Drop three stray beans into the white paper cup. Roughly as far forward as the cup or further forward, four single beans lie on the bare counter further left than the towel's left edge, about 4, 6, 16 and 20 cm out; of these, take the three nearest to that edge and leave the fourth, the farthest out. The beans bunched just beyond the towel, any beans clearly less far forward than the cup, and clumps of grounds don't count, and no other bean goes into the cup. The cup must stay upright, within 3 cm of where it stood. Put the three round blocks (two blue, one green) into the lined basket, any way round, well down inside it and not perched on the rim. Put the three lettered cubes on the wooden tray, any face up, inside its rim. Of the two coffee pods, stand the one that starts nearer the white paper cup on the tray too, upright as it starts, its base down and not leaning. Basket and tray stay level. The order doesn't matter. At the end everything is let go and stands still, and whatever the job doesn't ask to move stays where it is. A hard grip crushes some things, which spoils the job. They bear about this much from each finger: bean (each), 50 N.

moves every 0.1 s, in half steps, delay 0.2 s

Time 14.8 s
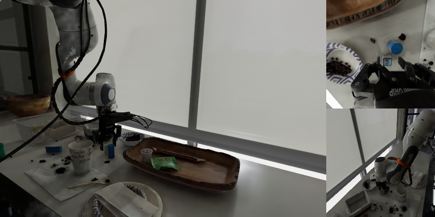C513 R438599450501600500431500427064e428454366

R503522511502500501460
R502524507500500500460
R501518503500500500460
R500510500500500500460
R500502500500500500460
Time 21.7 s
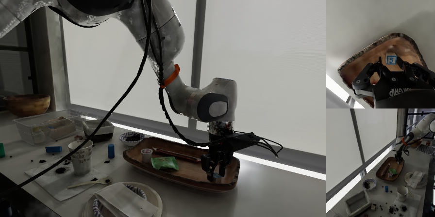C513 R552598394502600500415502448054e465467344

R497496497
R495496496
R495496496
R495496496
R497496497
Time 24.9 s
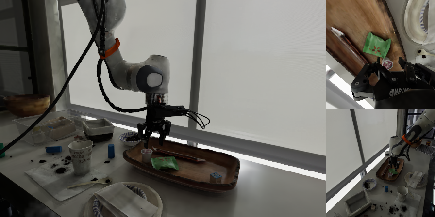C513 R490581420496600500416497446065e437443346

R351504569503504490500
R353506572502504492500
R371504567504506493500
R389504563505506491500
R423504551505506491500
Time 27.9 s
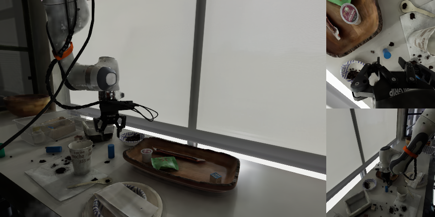C513 R444583440500600500415500448065e423442354

R502552507
R501548509
R501530509
R502516507
R502504507
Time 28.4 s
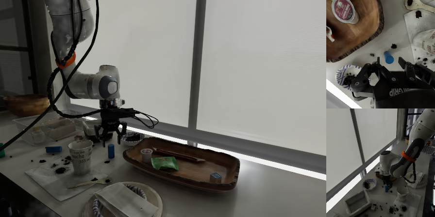C513 R445593440500600500415500448065e425446358

R503498505
R501498504
hold
R499506502503500499460
R500514500503500499460
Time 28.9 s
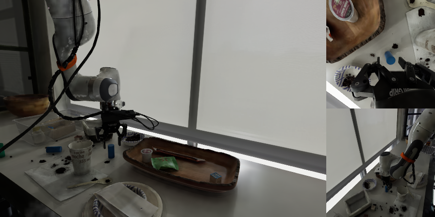C513 R445593441501600500415500448065e426447359

R501514498500500500460
R499512496500500500460
R499508497500500500460
R500504500500500500466
R499502497500500500471
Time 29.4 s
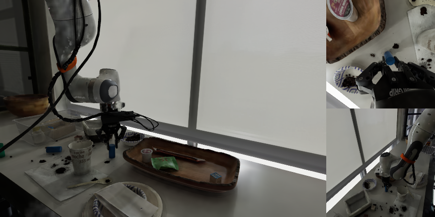C513 R445595441501600501415501448032e426448360

R499502497500500500471
R496482494499500502471
R492462491
R487416500
R483372507
R459344537501502504490
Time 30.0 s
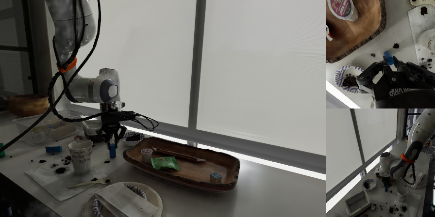C513 R445594441501600501415502448029e425447359

R438334566503504505490
R418368595503502505490
R408408613501500503490
R403446628
R404470639499500504490
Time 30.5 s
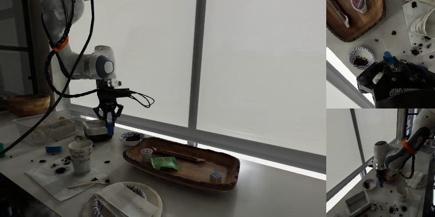C513 R438570454503600506415505448029e419441353

R411484650499500504490
R418488656501500504490
R428490643
R437490629
R455492599494502504490
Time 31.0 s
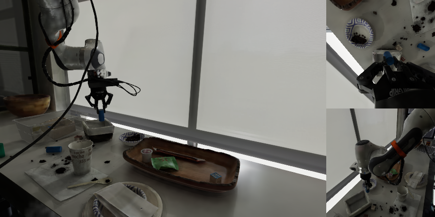C513 R418562482502599510415507448029e415450365

R467492575495502503490
R485494546495500503490
R496494524495500503490
R501494509495500503490
R502494501493500502490
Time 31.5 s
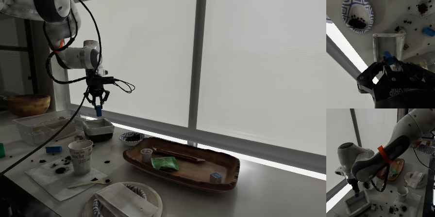C513 R411562496502599511415507448029e413460374

R501492496493500502490
R500492494493500502490
R497494497
R497496497
R496500499
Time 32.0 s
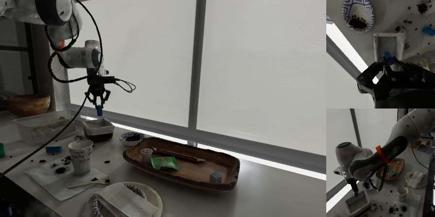C513 R412561496502600509414506449029e413461376

hold
hold
hold
hold
hold
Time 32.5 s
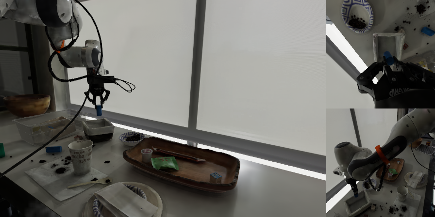C513 R411561496501600508414505449029e413462376

hold
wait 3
R499516510503500499490
R499534523
R491572541
R481604559505500497490
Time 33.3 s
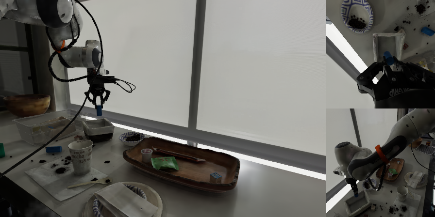C513 R412561496501600508414504449029e414463377

R476622566508500496490
R475628570508500496490
R485606560508502494490
R493582553508502494490
R501554542509504492490
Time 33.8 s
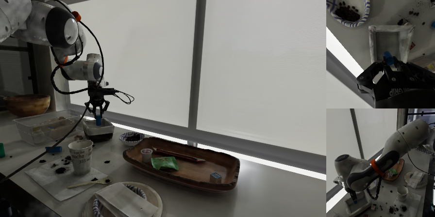C513 R408579502499600507415502448029e413475383

R504538533509504492490
R501520523506502494490
R497510516506502496490
R498502514504502495517
R498500512504502495517
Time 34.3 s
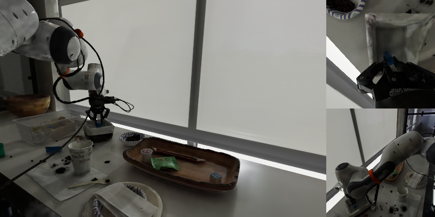C513 R407589505498600507415502448029e412484387

R498502512504502495517
R499504510504502495510
R499504508
R499504508
R499504508
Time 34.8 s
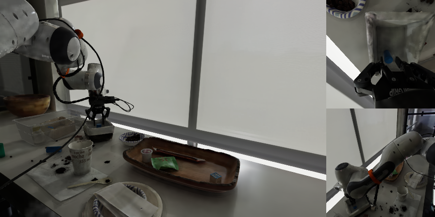C513 R407589505498600508415503448046e412485387

R501504509
R502504507
R503502505
R503500503
hold
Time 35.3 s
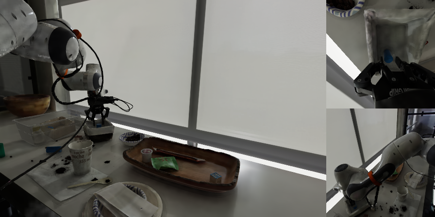C513 R406590506501600509415505448046e411485387

hold
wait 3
R497476495497500501500
R495452490
R497408472503512503500
R498370449507524504500
